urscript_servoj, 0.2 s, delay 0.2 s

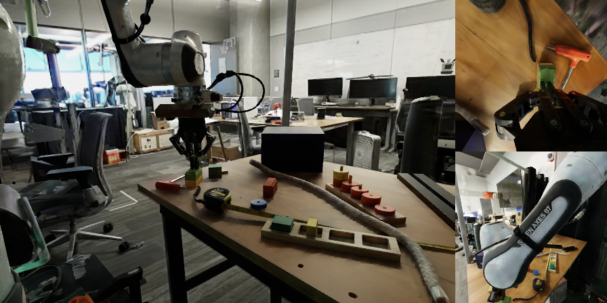R joints 24 19 11 -120 -6 141 0, 482 338 56, 2 0 -100, -62 78 -1, 4. Camera 61 -304 257, 63 75 -21, 76 -65 -3
servoj([0.4185, 0.3378, 0.1970, -2.1005, -0.0970, 2.4597, 0.0075])
rq_move(241)

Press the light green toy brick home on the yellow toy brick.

servoj([0.4156, 0.3001, 0.1987, -2.0839, -0.0810, 2.4054, 0.0211])
rq_move(114)
